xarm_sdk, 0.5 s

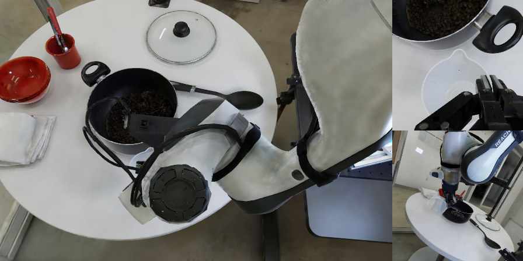R 517 156 145, 18 -41 -90, -98 -7 -17, 7. Camera 431 378 775, 3 -45 -89, -100 -7 0
arm.set_servo_cartesian([516.9, 155.7, 144.6, -169.2, -24.3, -90.5])
arm.set_gripper_position(65)

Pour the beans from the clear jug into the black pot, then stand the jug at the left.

arm.set_servo_cartesian([523.8, 161.9, 93.6, -170.1, -44.1, -87.5])
arm.set_gripper_position(0)
